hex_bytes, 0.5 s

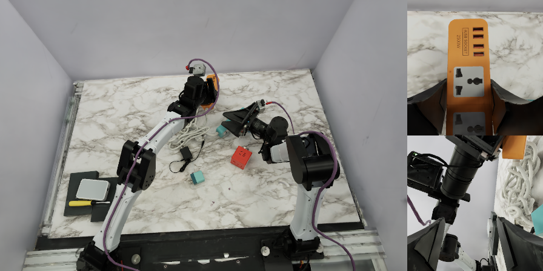R 75 755 457, -82 -6 58, -2 100 8, 72. L 14 807 621, 36 39 85, 91 -36 -22, 50. Camera 889, -1 89 45, 100 1 0

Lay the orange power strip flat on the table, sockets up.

7E68207FF7EC7E181A3226027CA8898306EFB14E50
